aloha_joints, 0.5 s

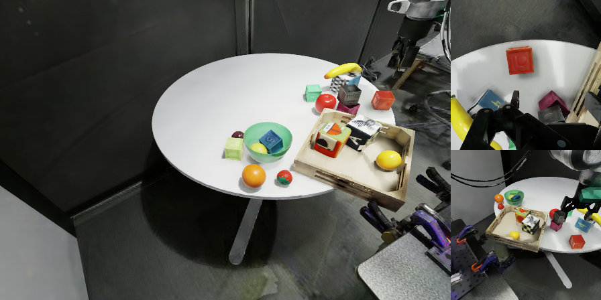R joints -23 27 -3 -108 4 134 -71, 567 -261 165, -3 3 -100, -70 71 4, 88. Camera 180 537 559, 65 -26 -72, -45 -89 -8
[-0.393, 0.477, -0.046, -1.891, 0.069, 2.347, -1.243, 1.00]

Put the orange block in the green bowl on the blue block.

[-0.465, 0.653, -0.029, -1.780, 0.053, 2.447, -1.395, 1.00]
